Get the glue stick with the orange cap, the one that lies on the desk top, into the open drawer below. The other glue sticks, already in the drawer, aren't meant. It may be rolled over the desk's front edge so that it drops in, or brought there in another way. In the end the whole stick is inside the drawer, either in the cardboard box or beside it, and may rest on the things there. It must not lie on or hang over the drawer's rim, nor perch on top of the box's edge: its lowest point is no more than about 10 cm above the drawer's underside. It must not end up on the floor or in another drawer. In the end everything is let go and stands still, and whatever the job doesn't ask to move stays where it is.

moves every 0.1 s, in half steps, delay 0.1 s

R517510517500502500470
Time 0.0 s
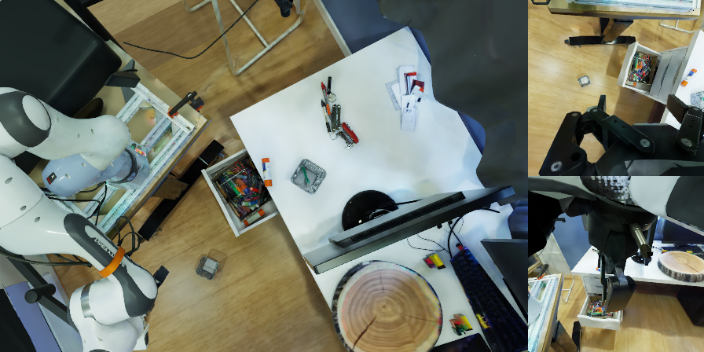C585 R424795204503595531566475571087e375689286

R536520536499506502470
R560534560496512502474
R582542581490520503485
R599550602488528503495
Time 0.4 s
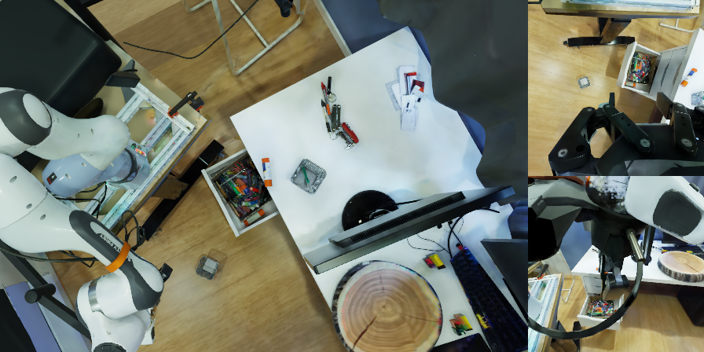C585 R429799208502595530568476570060e375689286

R606552617485534504500
R611554626483538503500
R612556629483542503500
R611558631483542503500
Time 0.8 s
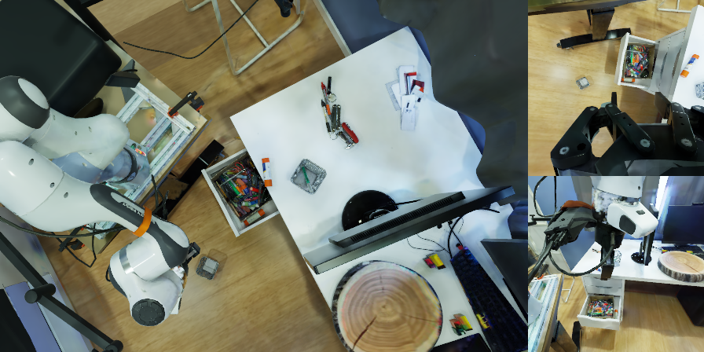C585 R445808223502597524578483561058e376689290

R609560629483544503500
R607562626483544503500
R609564622483544503500
R610570618484542506500
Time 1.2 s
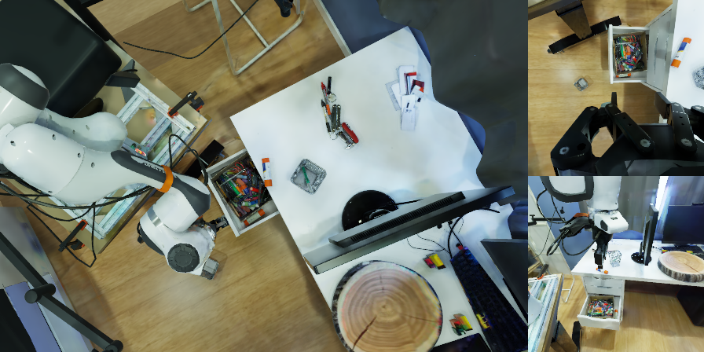C585 R462816242504599515589490545058e378689292

R611576616485542507500
R614582616488542506500
R618586614490542507500
R620590608490538507500
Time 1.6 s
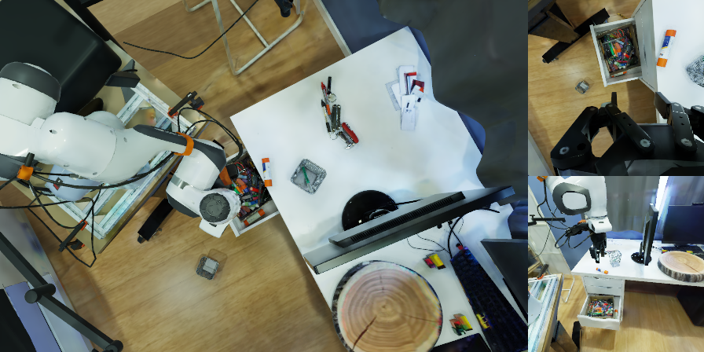C585 R478826260503600505596496528058e389689291

R621596606493534507500
R613598596498526503500
R605600587500518503500
R586596569503510502500
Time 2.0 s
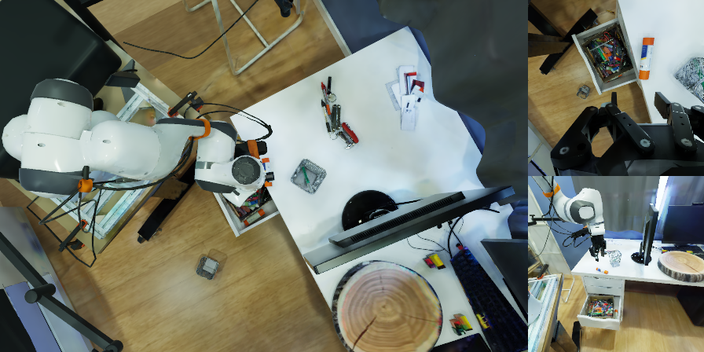C585 R492838276501600499599499514058e408692283

R572592554503506502500
R552580534
R539568518
R526546509
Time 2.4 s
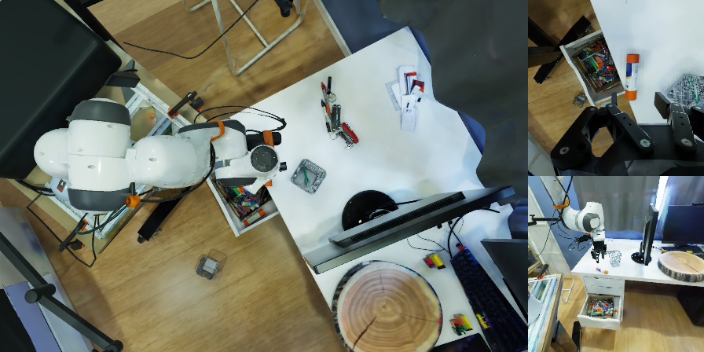C585 R501851284499600500599500512058e423699277

R519524501
R514510498
R511500498
R510498497
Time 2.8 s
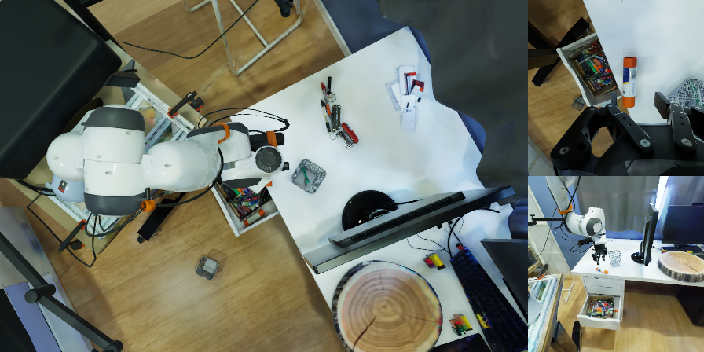C585 R503855285499600501599501511058e428703275

R507498497
R504500498
hold
hold
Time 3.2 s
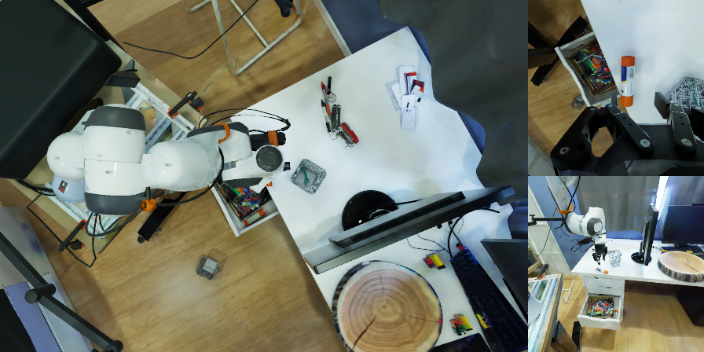C585 R503855285499600500599501511058e429703275

hold
hold
R498522503
R495546504
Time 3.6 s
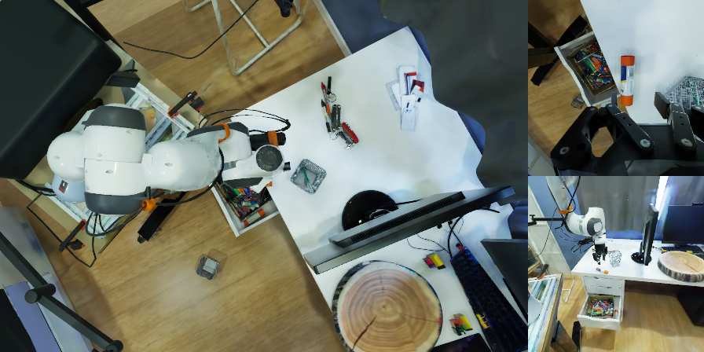C585 R504855285500600500599500510058e429703275

R491570506
R490588507
R494588505
R499582504
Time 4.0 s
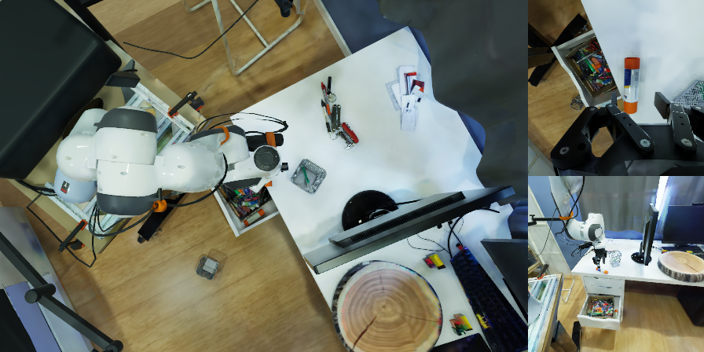C585 R502864285500600500599500511058e434707275

R505564503
R506548502
R506528502
R507516500
